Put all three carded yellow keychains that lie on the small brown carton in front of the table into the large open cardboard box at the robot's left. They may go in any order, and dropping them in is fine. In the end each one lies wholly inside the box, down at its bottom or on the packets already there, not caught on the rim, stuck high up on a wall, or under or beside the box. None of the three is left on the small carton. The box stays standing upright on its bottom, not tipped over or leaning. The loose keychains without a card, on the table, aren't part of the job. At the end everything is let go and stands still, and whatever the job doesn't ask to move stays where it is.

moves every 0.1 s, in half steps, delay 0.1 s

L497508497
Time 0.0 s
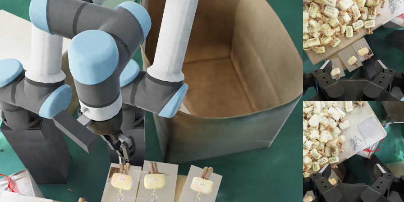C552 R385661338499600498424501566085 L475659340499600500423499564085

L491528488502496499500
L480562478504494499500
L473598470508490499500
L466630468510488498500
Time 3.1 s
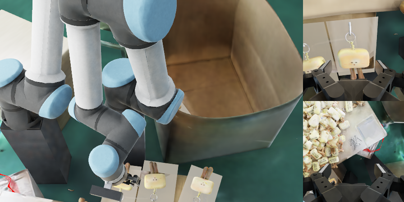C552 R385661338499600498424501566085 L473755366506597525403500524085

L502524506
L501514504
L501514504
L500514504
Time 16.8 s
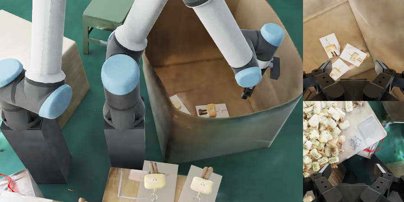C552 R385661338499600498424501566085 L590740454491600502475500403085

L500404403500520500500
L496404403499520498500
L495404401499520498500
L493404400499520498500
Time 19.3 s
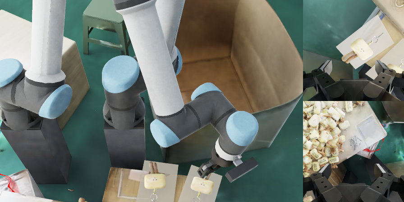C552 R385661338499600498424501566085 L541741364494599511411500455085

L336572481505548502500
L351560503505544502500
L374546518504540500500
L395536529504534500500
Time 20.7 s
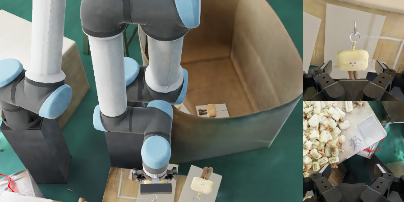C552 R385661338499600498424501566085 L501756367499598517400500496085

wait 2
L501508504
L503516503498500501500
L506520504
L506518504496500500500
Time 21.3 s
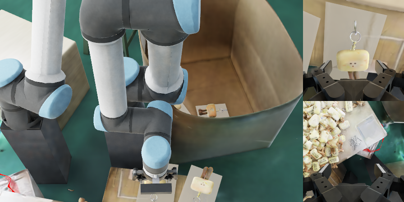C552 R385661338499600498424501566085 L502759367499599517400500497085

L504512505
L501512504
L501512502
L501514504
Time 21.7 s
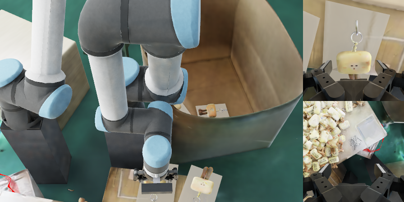C552 R385661338499600498424501566085 L502761368500599515400500497085

L501512504
L501510504
L501510502
L501510502
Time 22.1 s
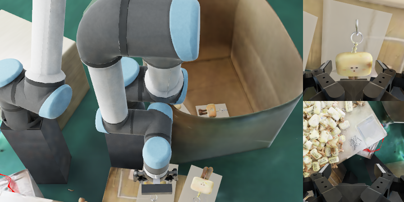C552 R385661338499600498424501566085 L502763368500599515400500497085

L501508502
L501508502
L501506502
L501506502
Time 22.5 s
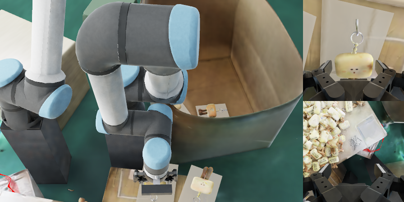C552 R385661338499600498424501566085 L502764368500599515400500497085

L501506502
L501506502
L501506502
L501506502
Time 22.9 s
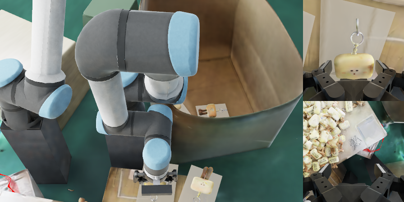C552 R385661338499600498424501566085 L502765369500599515400500497085

L501506502
L501506502
L501506502
L501506502
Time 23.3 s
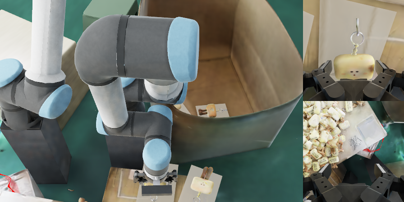C552 R385661338499600498424501566085 L502766369500599515400500497085

L501506502
hold
hold
hold
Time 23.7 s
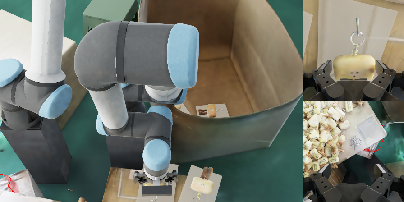C552 R385661338499600498424501566085 L502767369500599515400500497085

hold
L500496500500500500460
L500492500500500500460
L500488500500500500460
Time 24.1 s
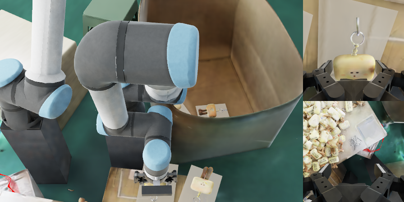C552 R385661338499600498424501566085 L502766369500599515400500497068

L500488500500500500460
L500486500500500500460
L500484500500500500460
L500472500500500500460
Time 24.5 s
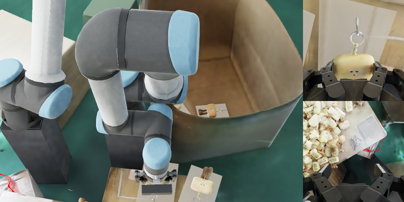C552 R385661338499600498424501566085 L502764369500599515400500497065

L502462499
L515440494
L528426489
L553412481498488501490
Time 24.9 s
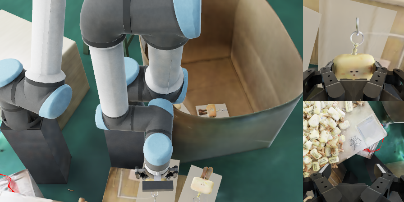C552 R385661338499600498424501566085 L504757369500599516400500497065

L571408478497478499490
L591410481497472499490
L597416485497474499490
L603422494498476501490
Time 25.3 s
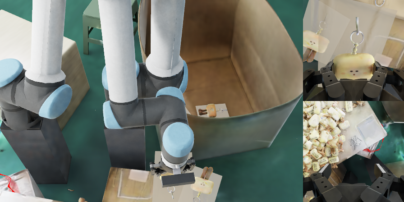C552 R385661338499600498424501566085 L517741367498599516401500484065

L603424500497476499490
L606426507497478499490
L606428512497478499490
L605428521497478499490
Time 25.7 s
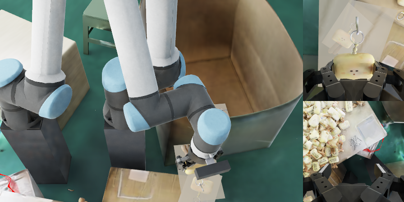C552 R385661338499600498424501566085 L537726368495599514405500468065

L605428527497478499490
L604428534497478499490
L602428539497480499490
L598428547497478499490
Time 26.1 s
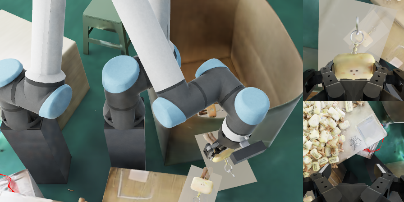C552 R385661338499600498424501566085 L554715373494599513410500457065

L595430551497478499490
L561456534499486498490
L527480513
hold
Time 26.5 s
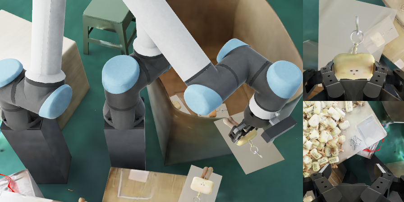C552 R385661338499600498424501566085 L568705380493599511415500447065

L502496499
L502496499
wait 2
L507498508500496500490
L519500531500488500490
L537504565498476501490
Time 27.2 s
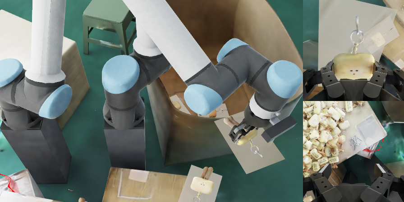C552 R385661338499600498424501566085 L569705382493599511417500445065

L550508600498466501490
L561510633497456499490
L560512661499448498490
L553514688499440498490
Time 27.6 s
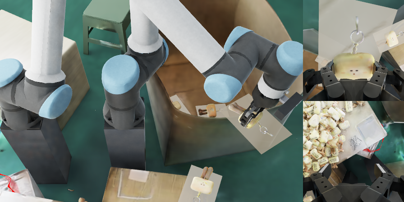C552 R385661338499600498424501566085 L579706404491599508433500426065

L539516706499436498490
L520516720499434498490
L499516722499436498490
L480516716499438498490
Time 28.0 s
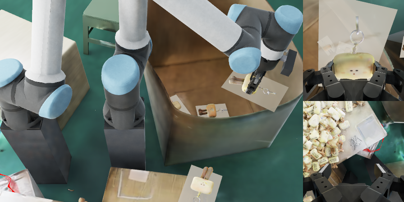C552 R385661338499600498424501566085 L583709443490599504468500405064

L465516701499442496490
L454516677499448498490
L452514646499456498490
L457510609500466500490
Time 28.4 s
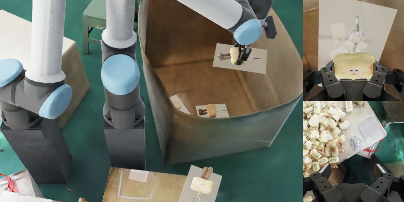C552 R385661338499600498424501566085 L576711477491600500502500400064

L473506567499478498490
L488504529500490500490
L498504507
hold
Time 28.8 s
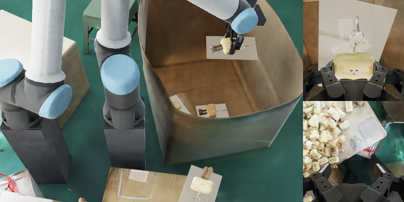C552 R385661338499600498424501566085 L572712485491600499511500401064

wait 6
L504504505
L513522516
L527546535500496500490
L536576553500494500490
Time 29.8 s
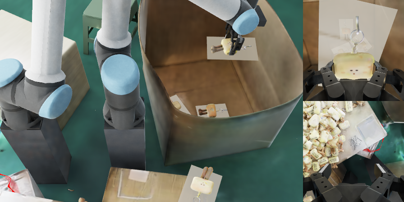C552 R385661338499600498424501566085 L574716488491600499512500401064

L541604572500490500490
L538632586500490500490
L532656597500488500490
L518678600500488500490
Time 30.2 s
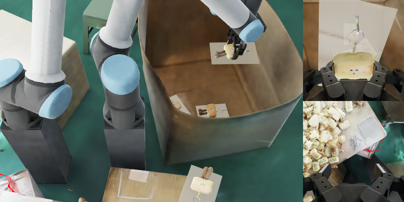C552 R385661338499600498424501566085 L582738502491600499518500402064

L500698603500486500490
L481712600500486500490
L461720593500486500490
L445720580498488501490
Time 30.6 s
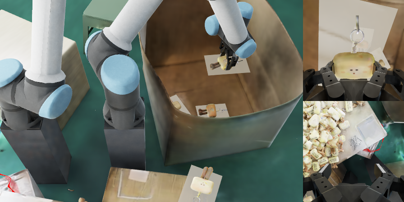C552 R385661338499600498424501566085 L580776521492600498527500404064

L429710565498488501490
L422694548501488502490
L421672533501490502490
L427644522500492500490
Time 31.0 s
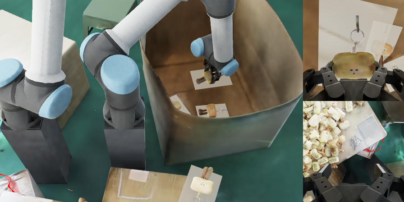C552 R385661338499600498424501566085 L567812530492600497534500406064

L439606513500494500490
L459566505
L481528501
L494508500
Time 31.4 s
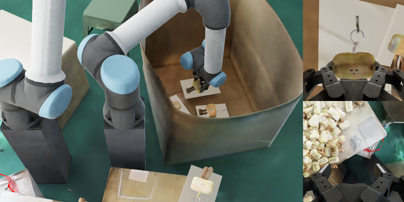C552 R385661338499600498424501566085 L559826532492600497537500407064

hold
hold
hold
L500498500498500501521
L500496500498500501521
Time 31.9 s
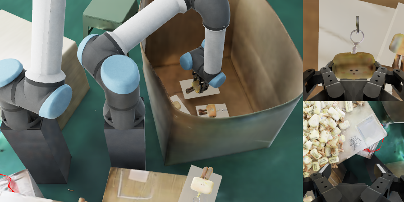C552 R385661338499600498424501566085 L559827532492600497537500407064

L500486500500500500521
L501476502502500499514
L510450492500502500500
L521430481500504500500
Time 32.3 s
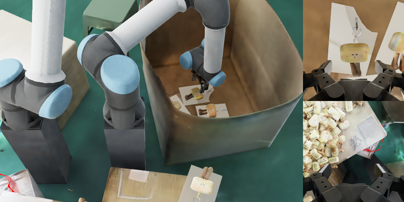C552 R385661338499600498424501566085 L559823532491600497537500407085

L538408459499510498500
L549402444501512497500
L556398430500516500500
L555398427500516500500
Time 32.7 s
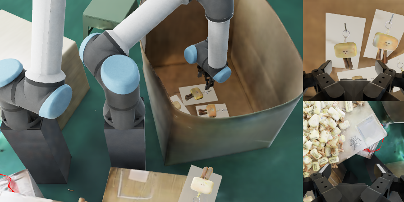C552 R385661338499600498424501566085 L566807523492600497530500405085

L553400423500518500500
L550402420500518500500
L549406416500518500500
L546406415500518500500
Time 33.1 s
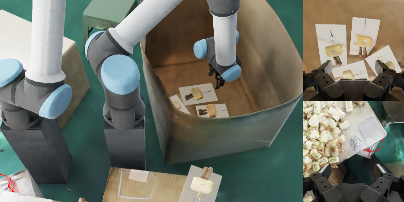C552 R385661338499600498424501566085 L575790509491600498519500402085

L545406411499518498500
L542406410500518500500
L537408408500518500500
L535408409500518500500
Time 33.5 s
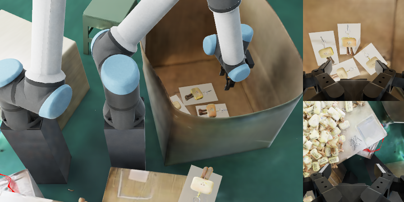C552 R385661338499600498424501566085 L583773493491600499508500400085

L532410406499518498500
L529410405499518498500
L523410401500520500500
L521410401500520500500
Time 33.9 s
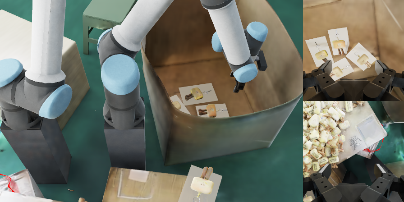C552 R385661338499600498424501566085 L588758477491600500496500400085

L516410399500520500500
L514412400500520500500
L510412399500520500500
L505412399500520500500
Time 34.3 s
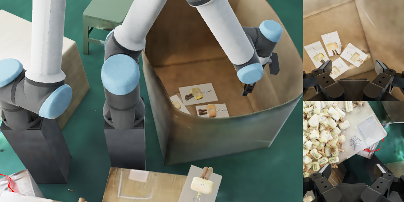C552 R385661338499600498424501566085 L591744461491600501485500401085

L499412399499520498500
L496412398500520500500
L493412400500520500500
L490412399500522500500
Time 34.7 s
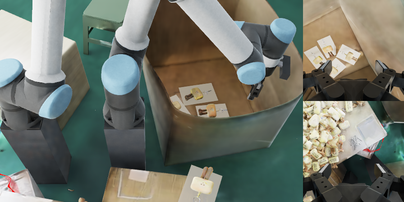C552 R385661338499600498424501566085 L591726441491600503471500404085

L486412400499522498500
L486412400499522498500
L483410402499520498500
L478410401500522500500
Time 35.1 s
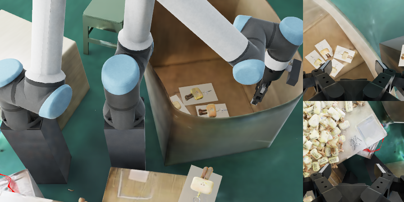C552 R385661338499600498424501566085 L588713426492600504460500408085

L484440438500514500500
L493472471500506500500
L501496497
L500496496
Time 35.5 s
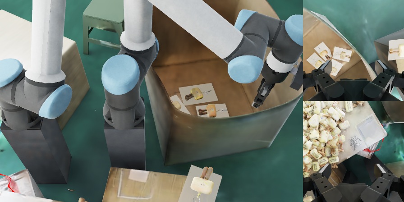C552 R385661338499600498424501566085 L586704416492600505453500412085

L501496497
L501496497
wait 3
L499508487499506498500
L496536457497522499500
L486572415497544499500
L467608380498564501500
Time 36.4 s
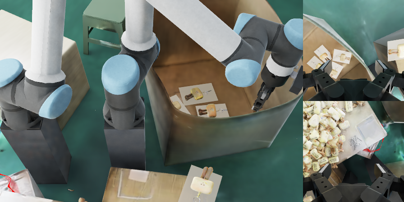C552 R385661338499600498424501566085 L586708409493600504443499418085

L443632357500580500500
L417644350500592500500
L393646355499600498500
L375636375498602501500
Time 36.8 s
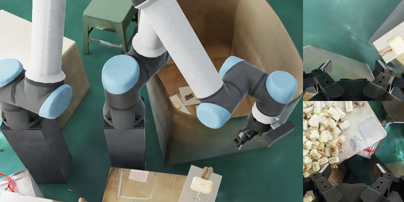C552 R385661338499600498424501566085 L573732381497600505408500461085

L366622400500600500500
L369600429500592500500
L383578454500578500500
L409554476500560500500
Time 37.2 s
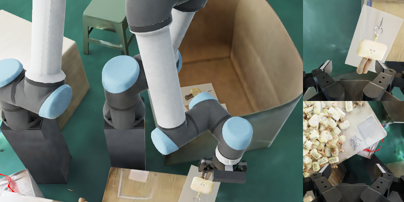C552 R385661338499600498424501566085 L550751365501600505402500519085

L442534490502538499500
L472516500502518499500
L491506506
L498504507
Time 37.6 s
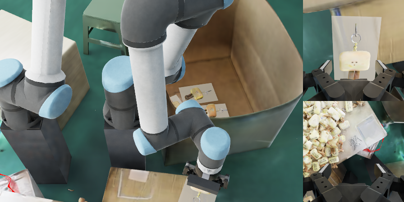C552 R385661338499600498424501566085 L543755363502600505406500535085

L498504507
L498502505
L498502505
hold
hold
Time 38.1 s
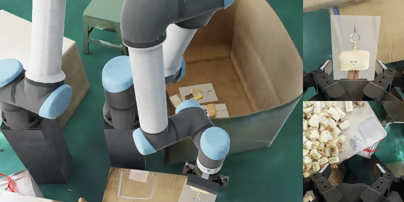C552 R385661338499600498424501566085 L542755364502600505406500535085

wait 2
L501508502
L501516502
L501522502500498500500
L499520503
L499518503
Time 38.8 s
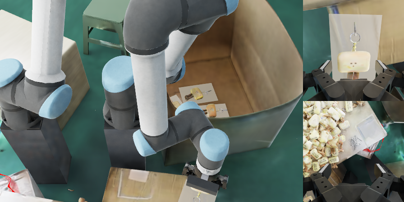C552 R385661338499600498424501566085 L542759364502600505406500534085

L499514503
L501514502
L501512502
L501512502
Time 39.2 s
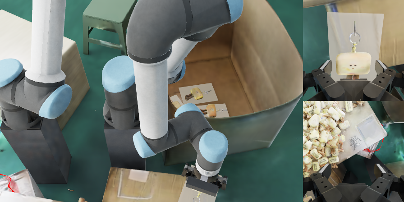C552 R385661338499600498424501566085 L542761365502600505406500534085

L500510500
L501510502
L501510502
L502508499
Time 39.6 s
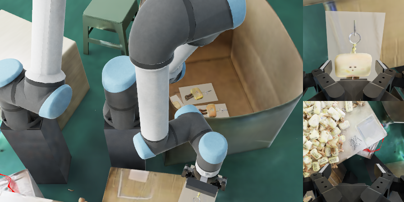C552 R385661338499600498424501566085 L542763365502600505406500534085

L500508500
L502506499
L502506499
L502506499
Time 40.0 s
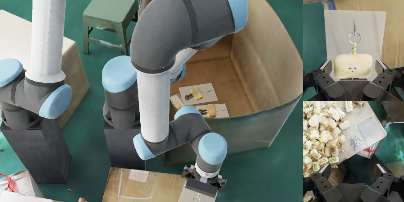C552 R385661338499600498424501566085 L542764365502600505406500534085

L502506499
L502506499
L502506499
L501506497
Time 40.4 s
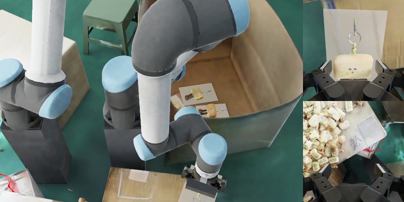C552 R385661338499600498424501566085 L542765365502600505406500534085

L501506497
L501506497
L501506497
L501504497
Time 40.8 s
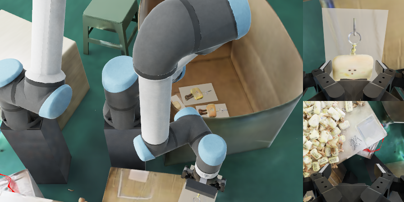C552 R385661338499600498424501566085 L542766365502600505406500534085

hold
hold
hold
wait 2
L502496499500498500460
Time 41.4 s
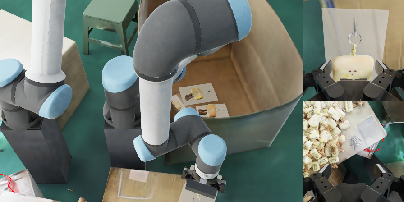C552 R385661338499600498424501566085 L542766365502600505406500534085

L502492499500500500460
L502488499500500500460
L499488498500500500460
L500484500500500500460
